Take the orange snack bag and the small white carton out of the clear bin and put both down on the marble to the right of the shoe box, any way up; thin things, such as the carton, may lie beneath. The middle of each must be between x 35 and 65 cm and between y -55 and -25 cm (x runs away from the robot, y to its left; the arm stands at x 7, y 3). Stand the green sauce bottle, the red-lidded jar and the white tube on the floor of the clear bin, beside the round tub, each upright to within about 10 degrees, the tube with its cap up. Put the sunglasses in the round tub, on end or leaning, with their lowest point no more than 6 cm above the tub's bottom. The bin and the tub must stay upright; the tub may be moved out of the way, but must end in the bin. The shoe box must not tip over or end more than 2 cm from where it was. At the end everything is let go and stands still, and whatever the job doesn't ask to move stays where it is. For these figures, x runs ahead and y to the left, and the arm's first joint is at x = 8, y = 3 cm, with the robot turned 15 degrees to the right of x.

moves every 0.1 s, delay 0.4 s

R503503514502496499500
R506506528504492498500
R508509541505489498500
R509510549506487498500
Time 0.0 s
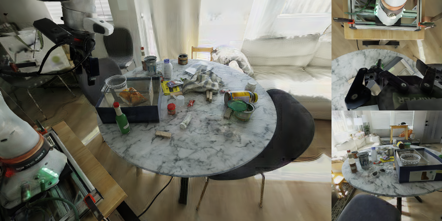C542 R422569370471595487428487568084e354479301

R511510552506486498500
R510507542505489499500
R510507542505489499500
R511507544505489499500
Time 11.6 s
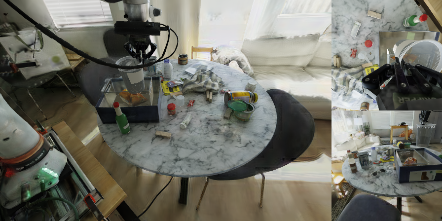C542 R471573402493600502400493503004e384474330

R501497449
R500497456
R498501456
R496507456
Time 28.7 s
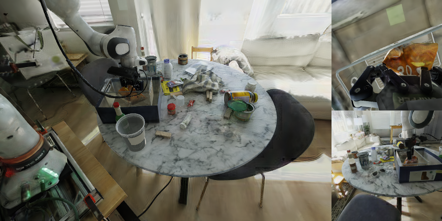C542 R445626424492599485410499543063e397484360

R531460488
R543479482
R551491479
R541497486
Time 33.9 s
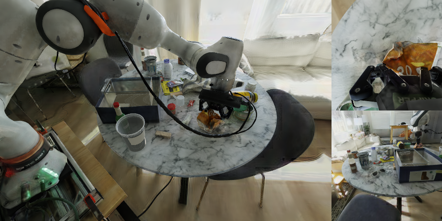C542 R545631371491599486410499544063e442522355

R511507505
R510506504
R508505503
R505504501
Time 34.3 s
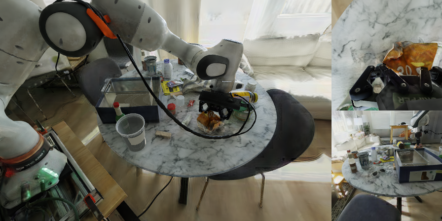C542 R545632371491599486410498544063e443523355

R503502501
R500500500
hold
hold
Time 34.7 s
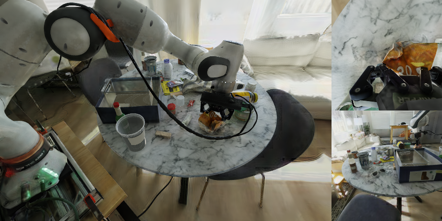C542 R548634372492599486410499543063e444525355

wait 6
R498500500500500500519
R498500500500500500520
R498500500500500500520
R498499500500500500514
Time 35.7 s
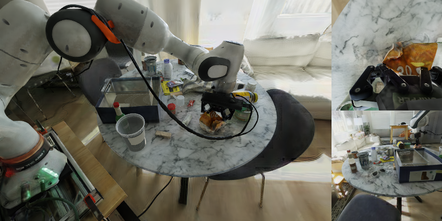C542 R549634372493599487410500543063e444526355

R499498500500500500505
R500497500
R500497500
R500497500
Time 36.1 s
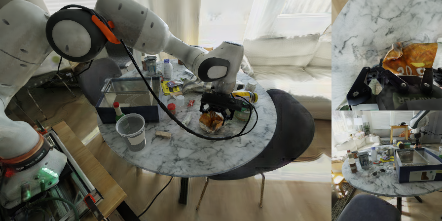C542 R548635372493599487410499543079e444526355

R499497500
R499498500
hold
hold
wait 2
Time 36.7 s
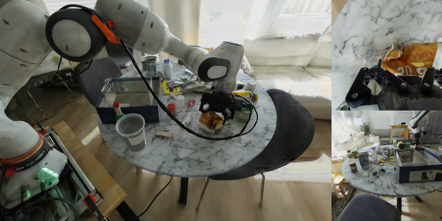C542 R548634372493599487410500543082e444526355

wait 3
R500485500
R500470500
R493456502
R485448504
R470458508498499503500
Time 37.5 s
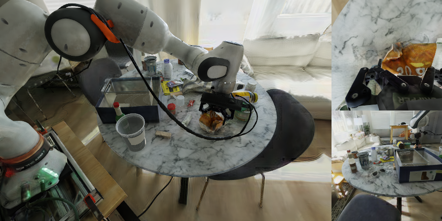C542 R548634372493599487410499543082e443525354

R459471511497499503500
R452483512496499504500
R449491512496500503500
R451493511495501502500
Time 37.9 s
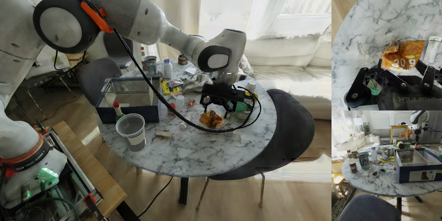C542 R548623375494599489410500543082e441519354

R453493511496501501500
R465493506496501500500
R466493506496501499500
R465493507497502499500
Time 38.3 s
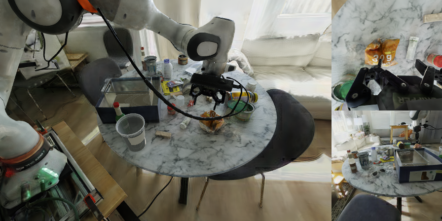C542 R535617381490599489409496540082e434509356

R462493511497502499500
R470493509497502499500
R469492510497501499500
R468492511497501498500
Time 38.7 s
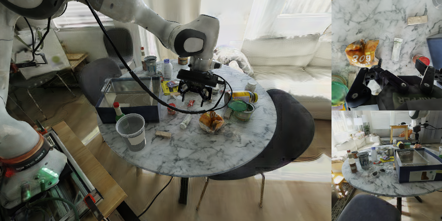C542 R522616386487598487408493539082e427502357

R464492513497501498500
R472493510497501498500
R471492511497501498500
R470492512497501498500
